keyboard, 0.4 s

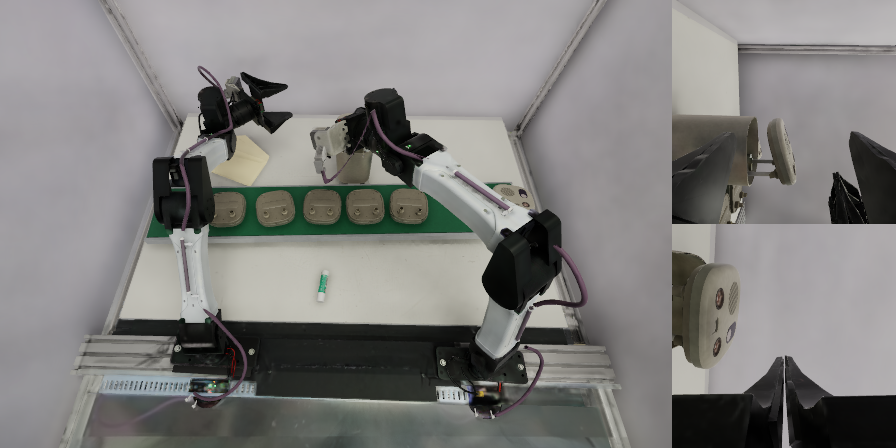R 47 547 607, -44 38 81, -18 -92 33, 0. L -146 634 749, 76 2 65, 0 -100 3, 88. Camera 844, -1 87 50, 100 1 0

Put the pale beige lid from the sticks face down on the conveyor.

R> a5 f65 s17 i5 e6 j3 z50
